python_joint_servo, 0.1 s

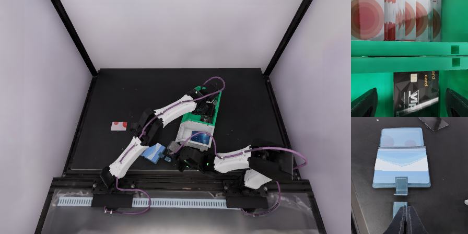R joints 73 86 26 25 10 8, 138 39 72, 41 71 -58, 87 -50 0, 0. L joints -50 146 135 -55 -5 -35, 386 -135 69, 32 -24 -92, -26 -95 16, 65. Camera -182 -3 965, 51 3 -86, 2 -100 -2
right.servo_j([1.278, 1.509, 0.449, 0.428, 0.180, 0.134])
right.gripper.move(0.000)
left.servo_j([-0.871, 2.552, 2.351, -0.966, -0.092, -0.617])
left.gripper.move(0.065)

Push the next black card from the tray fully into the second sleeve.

left.servo_j([-0.890, 2.593, 2.334, -0.907, -0.135, -0.638])
left.gripper.move(0.064)
